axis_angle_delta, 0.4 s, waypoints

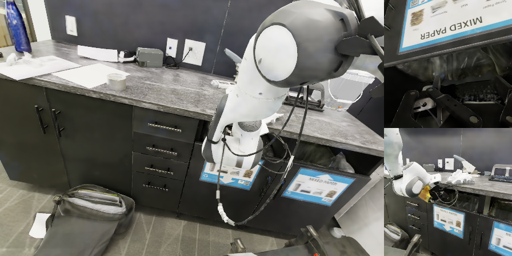R 655 -61 -106, 61 -40 -68, 58 81 4, 88. Camera 26 377 372, 80 -26 -54, -18 -97 18

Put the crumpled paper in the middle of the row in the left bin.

position: -5.1 -2.4 10.7; rotation: 0.53 0.68 0.51 9.7
